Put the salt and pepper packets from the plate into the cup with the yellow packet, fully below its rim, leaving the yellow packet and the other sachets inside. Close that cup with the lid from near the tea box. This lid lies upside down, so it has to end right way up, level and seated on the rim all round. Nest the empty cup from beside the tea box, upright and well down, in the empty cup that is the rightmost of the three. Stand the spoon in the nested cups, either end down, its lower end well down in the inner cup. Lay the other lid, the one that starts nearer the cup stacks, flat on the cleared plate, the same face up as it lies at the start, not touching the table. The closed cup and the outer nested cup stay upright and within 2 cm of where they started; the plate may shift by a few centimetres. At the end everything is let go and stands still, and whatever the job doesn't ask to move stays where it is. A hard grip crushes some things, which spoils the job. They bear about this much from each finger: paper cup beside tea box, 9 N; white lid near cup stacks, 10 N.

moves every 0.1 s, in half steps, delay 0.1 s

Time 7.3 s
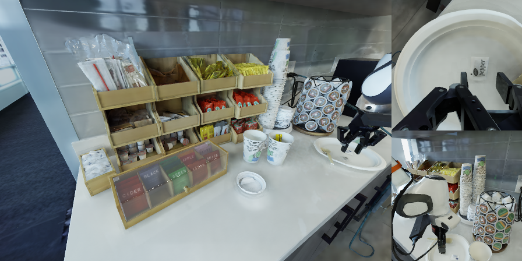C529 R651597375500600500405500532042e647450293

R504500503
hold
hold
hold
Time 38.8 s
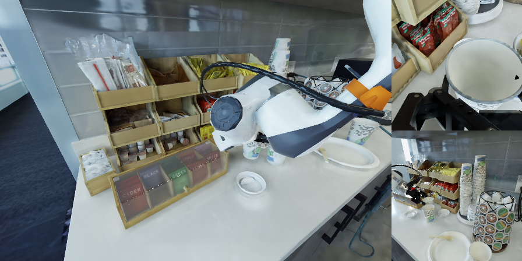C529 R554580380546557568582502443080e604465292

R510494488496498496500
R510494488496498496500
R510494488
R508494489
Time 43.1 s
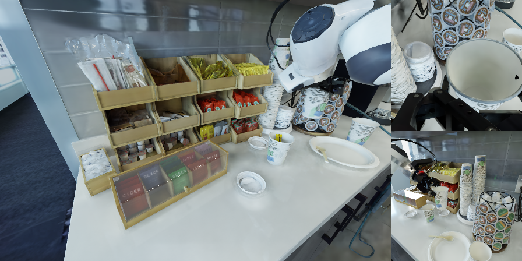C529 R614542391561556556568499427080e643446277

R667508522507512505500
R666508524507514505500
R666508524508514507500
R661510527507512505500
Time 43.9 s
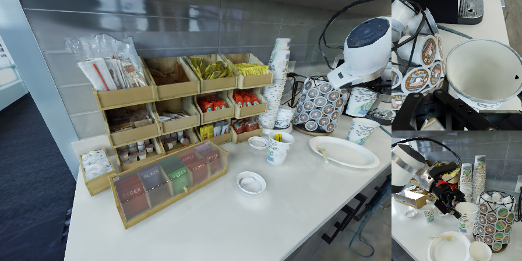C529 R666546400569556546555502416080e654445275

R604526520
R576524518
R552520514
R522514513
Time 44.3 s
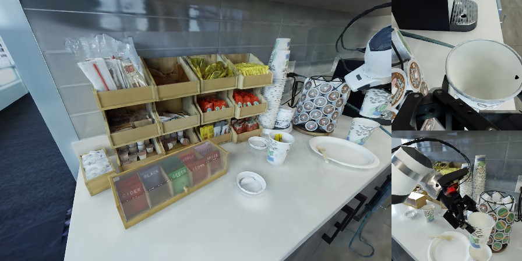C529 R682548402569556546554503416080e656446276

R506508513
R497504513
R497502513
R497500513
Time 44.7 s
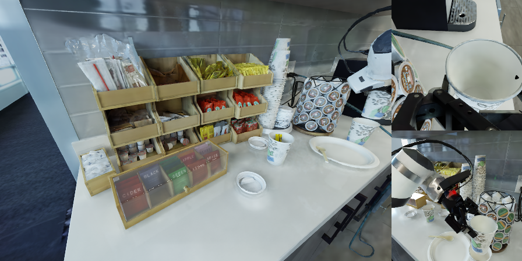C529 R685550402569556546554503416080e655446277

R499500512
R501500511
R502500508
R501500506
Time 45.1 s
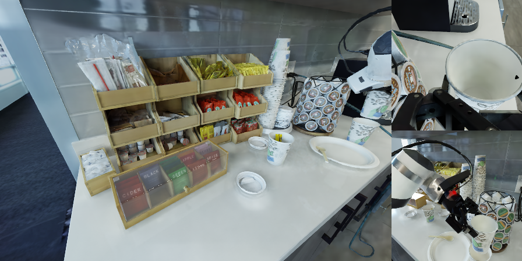C529 R685550403568556548555504417080e655446277

R499498503
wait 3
R497512499
R497524499
R497540499
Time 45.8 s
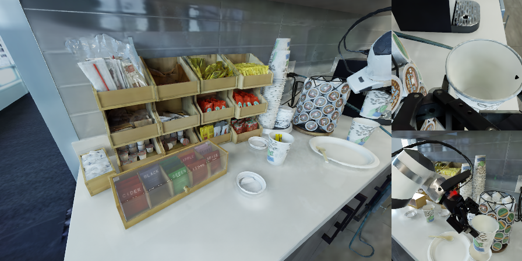C529 R685550404568555548555505417080e655446278

R498552496
R498560496
R498562496
R498560496
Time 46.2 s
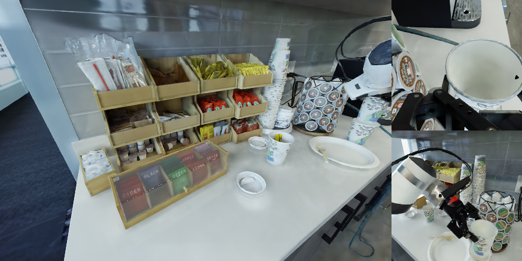C529 R685555404568555548555505417080e653446282

R498558496
R499550498
R500544500
R499538503
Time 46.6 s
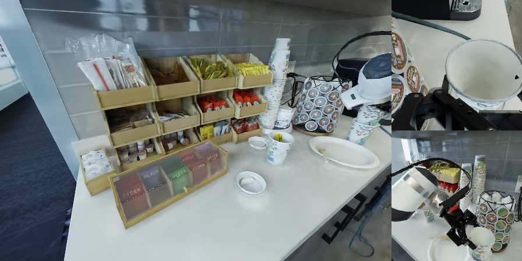C529 R684565403568555548555505417080e649448288

R499534503
R499532503
R501532502
R501530502
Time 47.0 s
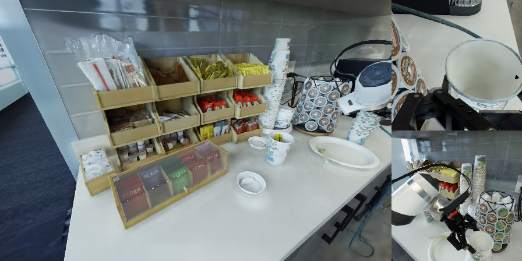C529 R684570403568555548555505417080e647449292

R501528502
R501518502
R501510502
R499504503500500500508
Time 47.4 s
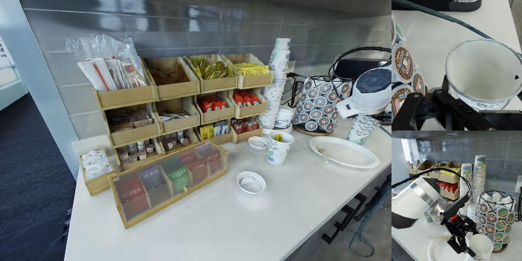C529 R684574403568555548555504417080e645450295

R499502503500500500508
R500500500500500500506
hold
hold
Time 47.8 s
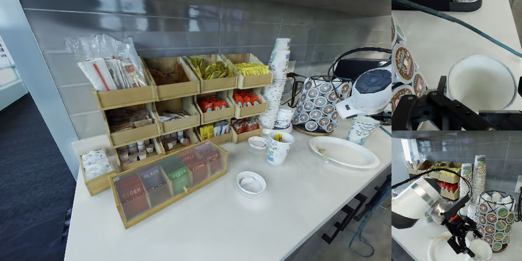C529 R684574403568555548555504417088e645451296

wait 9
R496490497
R493480495
R478466482
R462450472
R443442453493508499500
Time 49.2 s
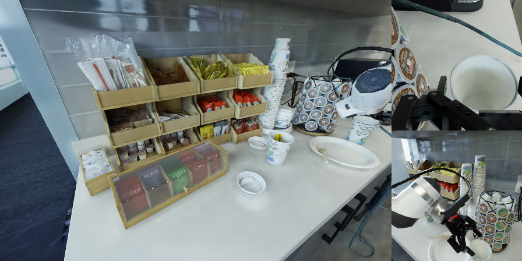C529 R684573404568555549555505417088e645451295

R430438436486516498500
R424448428484536504500
R426460428483554511500
R430472432485568519500
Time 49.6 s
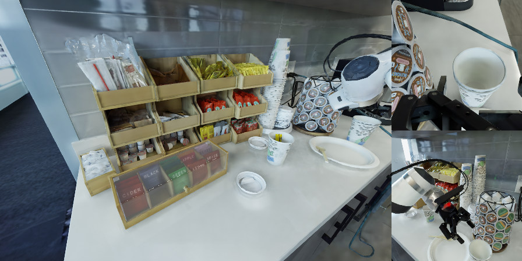C529 R674567399571557542548504413088e646448288

R433480446487576522500
R436486456488586526500
R437494462489594528500
R428504464496610533460
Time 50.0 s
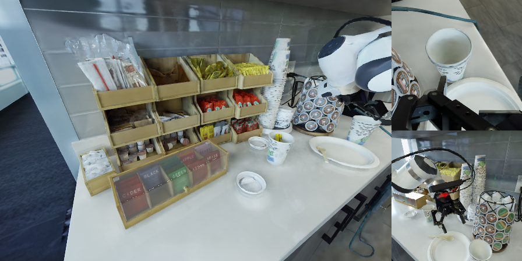C529 R663563388572569506505504400088e642449289

R420512464502626535460
R417518468512636537460
R418520470518642536460
R420522470526644530467
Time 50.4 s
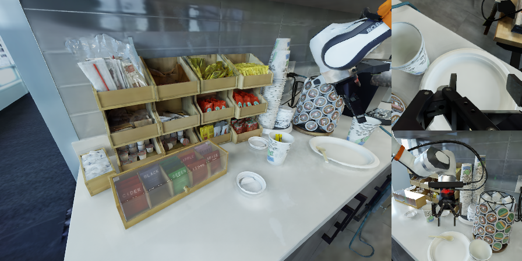C529 R651566381548583471444503417061e637452297

R420522464530646525476
R412528459537644520486
R407536453541644515500
R404550438540634509500
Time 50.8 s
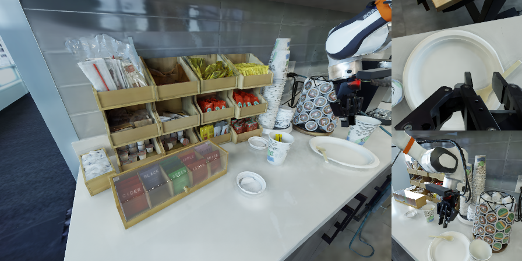C529 R641571380512593465403505478032e640452297

R404562425537624506500
R415572424525588505500
R426578428516556505500
R448564445507530505500
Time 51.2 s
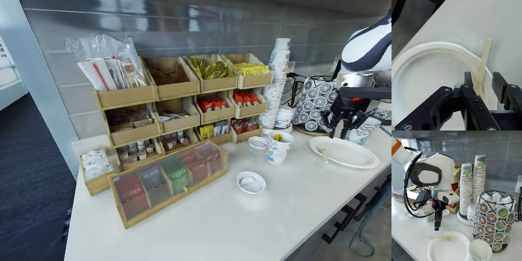C529 R630582374496598481406503535032e644448289

R466548463503516505500
R480526479500508504500
R486510489500504504500
R487504493
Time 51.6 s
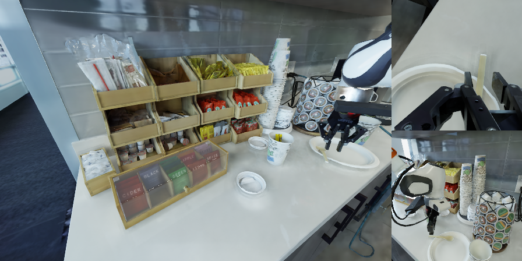C529 R626589369495599484410502543032e644448288

R487500493
R487500491
R487500491
R488500490
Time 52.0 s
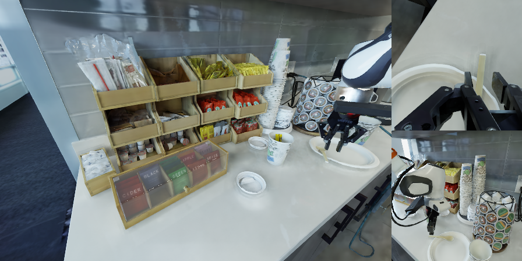C529 R626589369494599485410502544032e644448289

R492500493
R496498496
hold
hold
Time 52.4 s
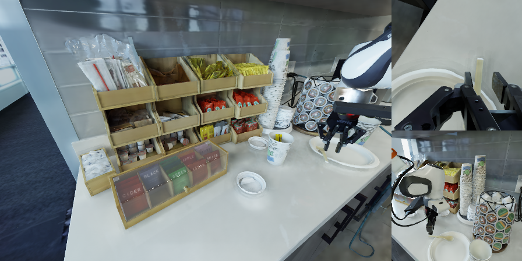C529 R624590368493598484411501545032e643448289

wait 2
R499506498
R498516496
R497526495501502502500
R498534496
R499540498
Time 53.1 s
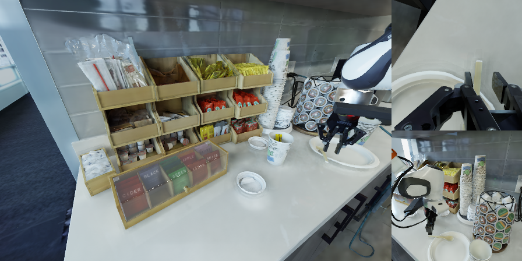C529 R624591367491598485411499545032e643448289

R500542500
R501542502
R501542502
R503538501
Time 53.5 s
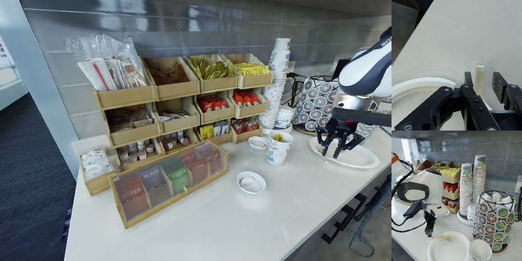C529 R623595366491598485411498546032e642449290

R503536501
R504530503
R502528504
R502522504
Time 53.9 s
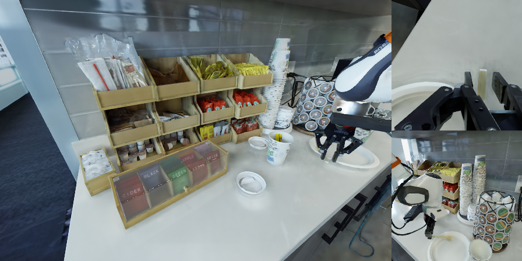C529 R623599366491598485411499546032e639450293

R502516504
R503514505
R503510505
R503510505499500498468
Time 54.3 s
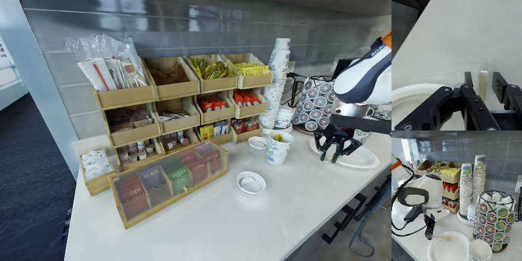C529 R623600366491598485411499546032e639451294

R503510505499500498468
R503510505499500498472
R503508505499500498481
R501504506499500498491
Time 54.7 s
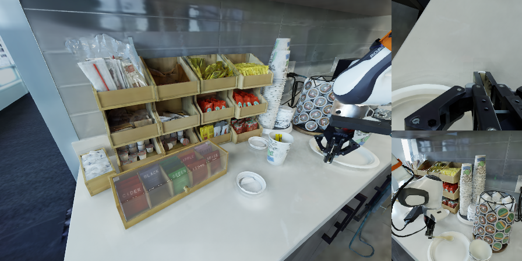C529 R623601366491598485411499546010e638451294

R500504504499500498491
R500502504499500498491
hold
hold
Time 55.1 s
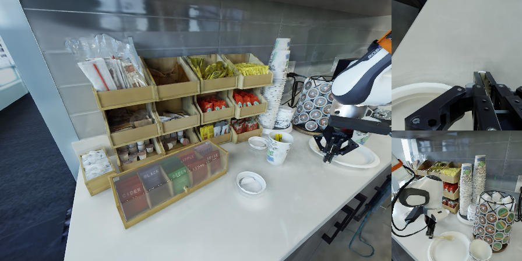C529 R623601367492599485411500546009e638451295

hold
hold
R500500496
R500500496
R500500496
R500500496
R500500496
R500500496
R500500496
R500500496
R501500497
R503500496
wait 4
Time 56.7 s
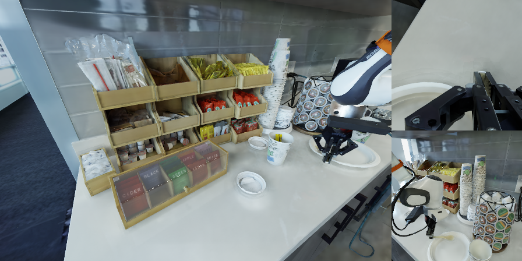C529 R623601367492599485411500546009e637451295

R502486499
R502474499
R505440502
R507408510
R521366525503498505491
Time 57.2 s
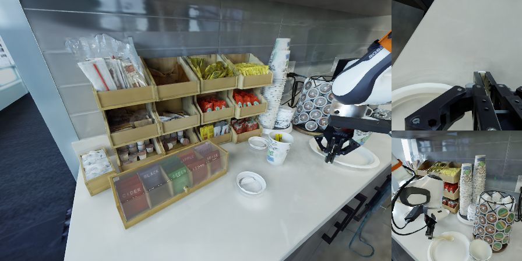C529 R624600365495598482411503546009e639451294

R537336538502494508491
R557330547493470513491
R574334555483446515491
R577366556474426515491
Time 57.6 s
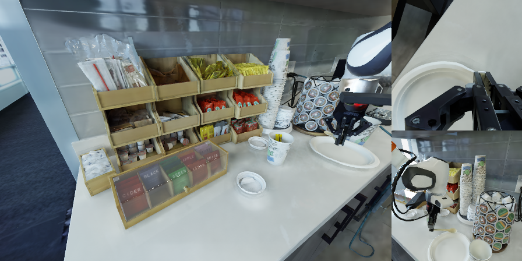C529 R630580369494597477408504539009e646448287

R572398558470414511491
R566424561462402504491
R564440566456390497491
R569446575452378488491
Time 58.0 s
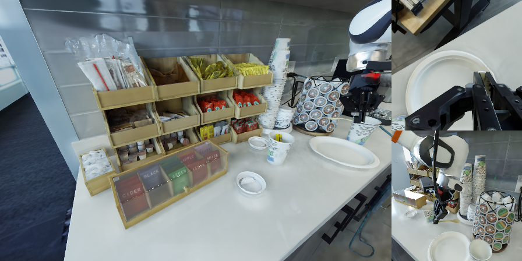C529 R641563372500593463400501505009e647448289

R572446582448370481491
R572446585448364472491
R571444583450362467491
R563446578459368462491
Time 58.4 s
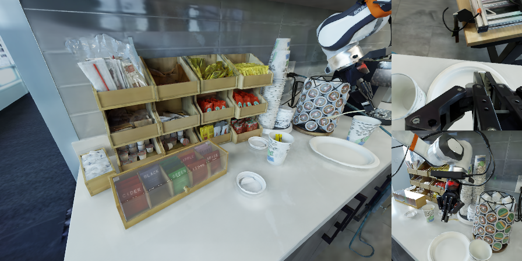C529 R656553380544576453423505437009e635455302

R559446569466376463491
R554454558474388466491
R552466546479394472491
R550474533487404478491
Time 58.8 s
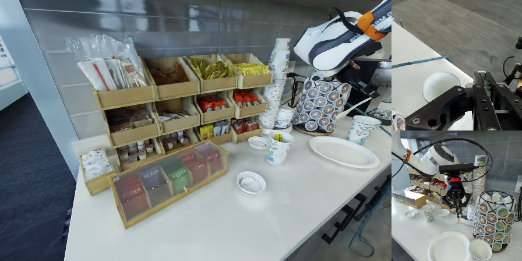C529 R667544392584551480474505404009e632455301

R546478526491412482491
R545480522493416486491
R544482521496418487491
R556484528496420488491
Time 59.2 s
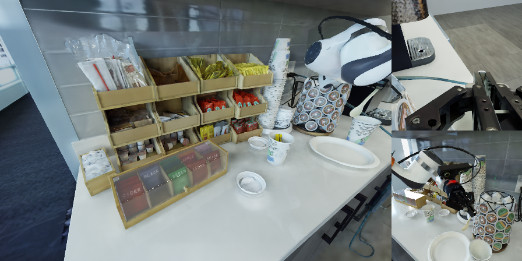C529 R678538401593533516516502401009e639450292

R571486534499424489491
R574498532501442497491
R570510528499460503491
R543522519497478508491
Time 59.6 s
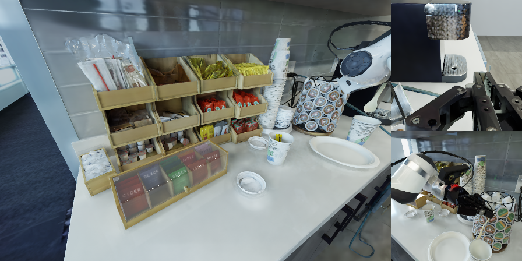C529 R691534408586522547548499412009e649447284

R520528517496486509491
R496528511496490509491
R487524509496492506491
R486520507496494506491
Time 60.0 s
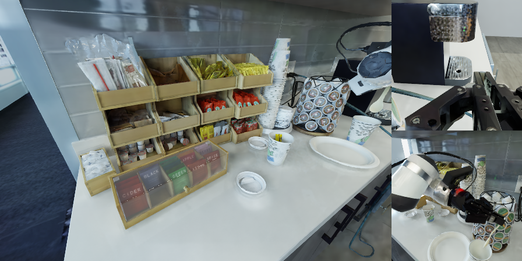C529 R697535410583523551553500415009e652447283

R487518504496494506491
R487516504496494506491
R487514504496494506491
R490512503496496506491
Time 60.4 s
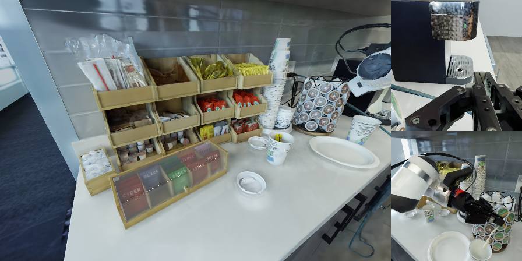C529 R696536410582523552554500416009e651447284

R494508501
R498504501
hold
hold
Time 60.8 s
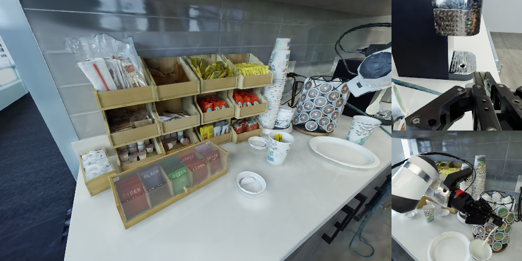C529 R695538411581525553555500417009e651447284

hold
hold
R499514498
R498530496
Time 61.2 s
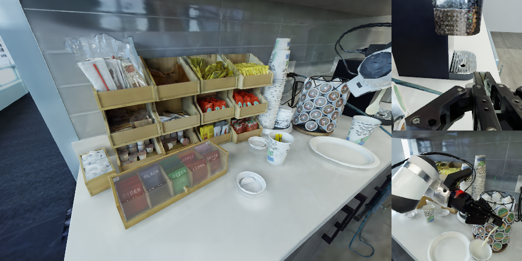C529 R695538411581526553555500417009e651447284

R497554495
R495576494
R495586494
R493588495
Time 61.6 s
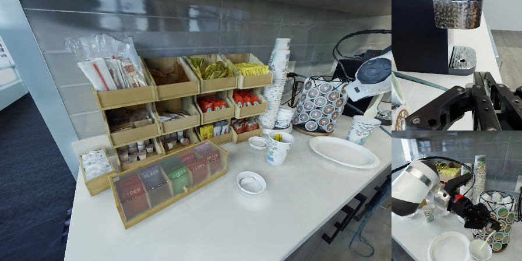C529 R695544410580527553555499417009e649448287

R492584497
R492580497
R493576499
R493572499
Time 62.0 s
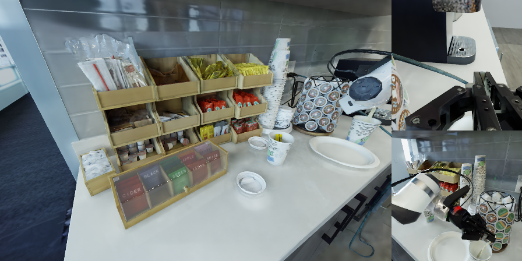C529 R693557409581527552555499416009e643451295

R495560503
R496548504
R498530510
R499514512
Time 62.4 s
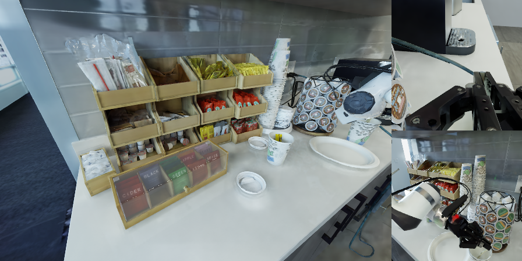C529 R692566407581527552554498416009e639454301

R499504512504500500533
R501498511504500500533
R500498509504500500532
R501500506504500500523
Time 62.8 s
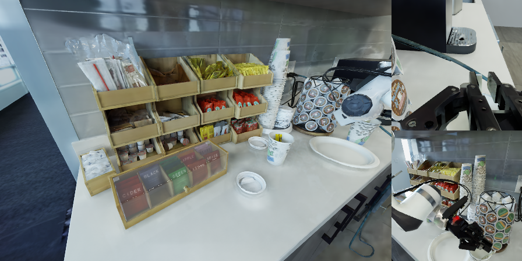C529 R692567408581527552555498416025e638455302

R501500506504500500513
R502502504
hold
hold
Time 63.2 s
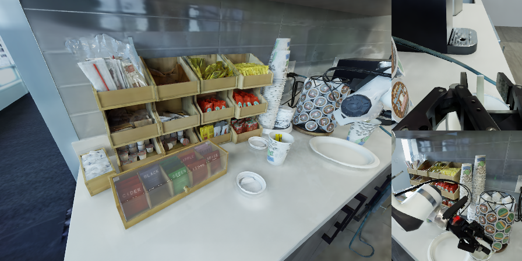C529 R692567408581526552554500416042e637455303

hold
hold
R500496500
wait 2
R492494493
R482492487
R471486479
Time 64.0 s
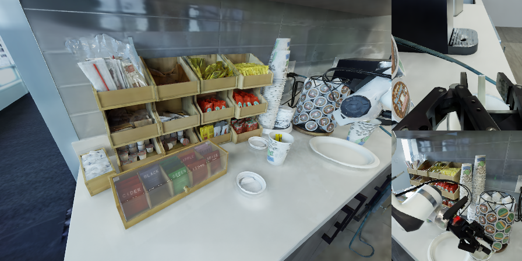C529 R692567409581526553555500416042e637455303

R462482470
R448474454
R439466441
R444468441
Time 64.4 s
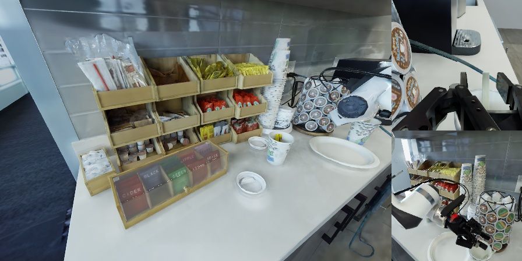C529 R687566408580525554556501417042e636454301

R454470445
R475478454494502501500
R490484462493502499500
R499488467493504499500
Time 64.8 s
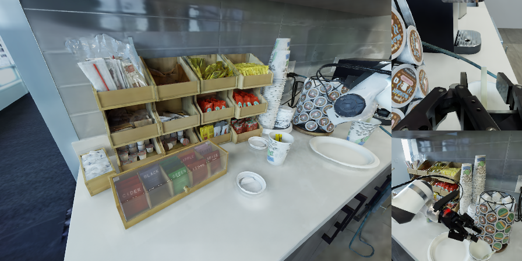C529 R680563404580525555556502417042e638452297

R499490471495504498500
R498492474495504498500
R499494476495504498500
R496494479
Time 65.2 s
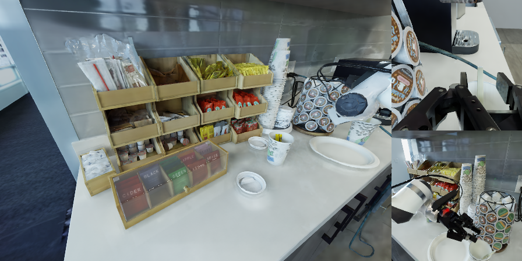C529 R681562403580525554555501417042e639451295

R497494486
R498496492
hold
hold
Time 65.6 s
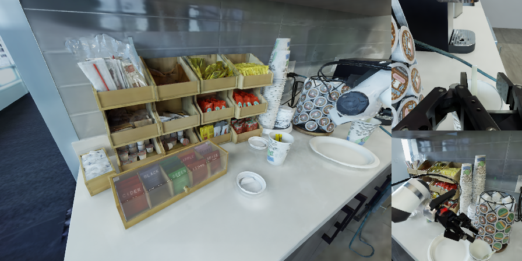C529 R680561401581525553555500416042e640450294

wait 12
R500500504
R500498504
R500498504
hold
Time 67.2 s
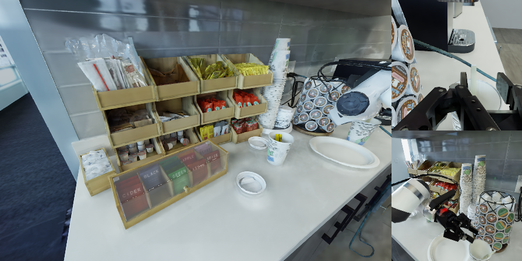C529 R680561400581526553555499416042e640450294

hold
hold
hold
hold
R487492493500502504474
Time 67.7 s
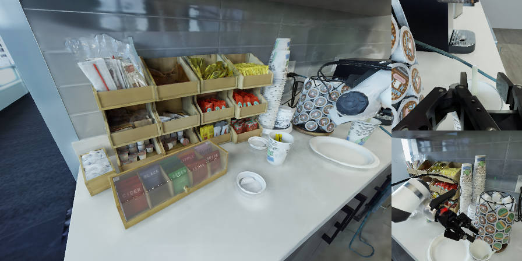C529 R680561401581525553555499416042e640451294

R475482486498504505474
R443466475489524523477
R415450464480542537487
R407446470479552548500
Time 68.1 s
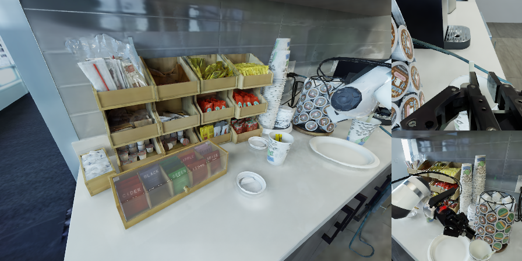C529 R678561399583528548550501414020e639450293

R411452482482554554500
R427464487486556556500
R436476492487560555500
R432482498493570562500
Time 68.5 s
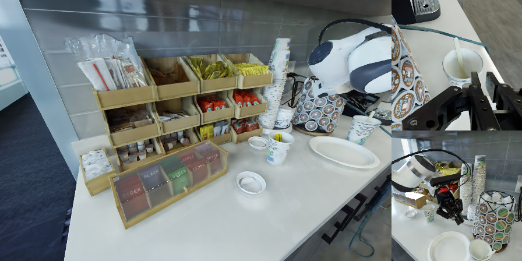C529 R662555393580558515517503401016e640449290

R425490506497582566500
R419496516511596571500
R416500524520608571500
R415504527531620563500
